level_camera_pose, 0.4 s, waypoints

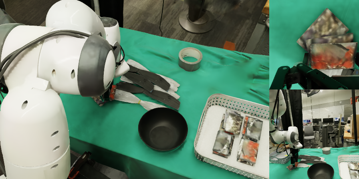R -103 958 630, -6 99 -12, 10 12 99, 80. Camera 961, 0 83 56, 100 0 0
R474739408494599488510512599080

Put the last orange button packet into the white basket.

R474740408494599489509512599078
